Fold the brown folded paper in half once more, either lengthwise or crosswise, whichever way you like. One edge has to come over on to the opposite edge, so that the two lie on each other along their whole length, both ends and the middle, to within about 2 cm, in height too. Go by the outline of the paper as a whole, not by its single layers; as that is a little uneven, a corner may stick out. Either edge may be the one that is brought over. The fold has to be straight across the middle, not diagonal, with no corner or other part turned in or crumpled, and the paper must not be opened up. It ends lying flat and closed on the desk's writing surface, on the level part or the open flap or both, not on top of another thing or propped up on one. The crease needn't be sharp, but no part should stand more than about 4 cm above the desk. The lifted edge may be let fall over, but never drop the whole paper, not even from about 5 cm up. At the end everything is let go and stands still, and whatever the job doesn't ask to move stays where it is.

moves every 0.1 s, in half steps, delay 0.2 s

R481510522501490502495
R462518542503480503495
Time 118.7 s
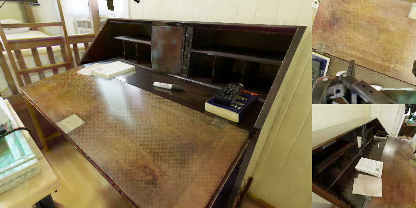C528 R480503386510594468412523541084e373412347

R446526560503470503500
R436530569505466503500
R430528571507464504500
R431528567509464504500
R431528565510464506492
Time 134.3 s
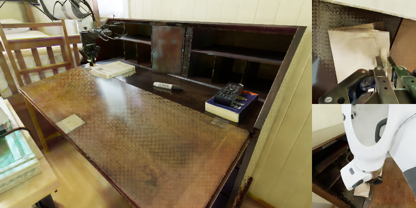C528 R413570485500600500457500410009e393429397

R499498496500500500517
R499496496500500500517
R499488496500500500534
R499480496500500500526
R499440496500500500537
R498400494500500500529
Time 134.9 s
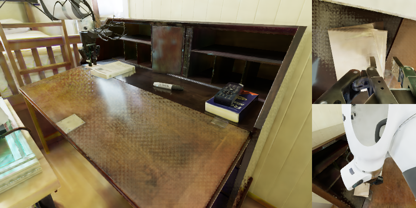C528 R413570485500600500457500410030e393429396

R496370493500500500540
R494354491501500502532
R489392489499500504524
R488436485499500504515
R488476485500498506507
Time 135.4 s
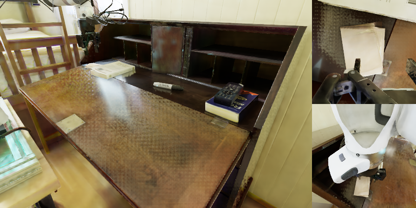C528 R415554486503600500457501410073e390424390

R488496487500498506500
R488502487500498506500
R488502487500498506500
R491500488500500506500
R494498491
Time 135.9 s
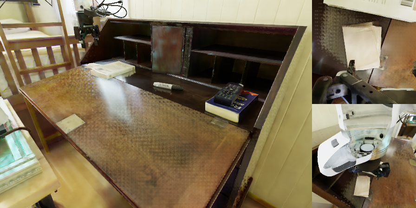C528 R414548485502600500457501410084e388422387

R496494495
R499494496
R499494498
R499496498
hold
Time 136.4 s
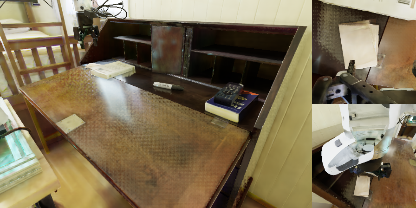C528 R413549484500600499457499410084e388422386

hold
hold
hold
hold
hold
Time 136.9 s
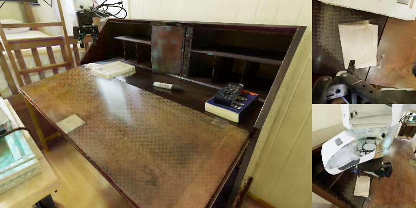C528 R413548484500600499457500410084e388421386

hold
hold
hold
hold
hold
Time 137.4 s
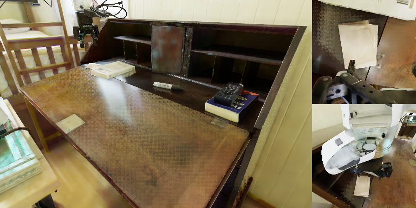C528 R413548484500600499457500410084e388421386

hold
hold
hold
hold
hold
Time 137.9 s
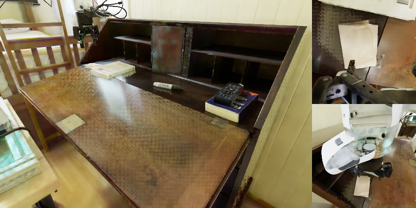C528 R413548484500600499457500410084e388421386

done
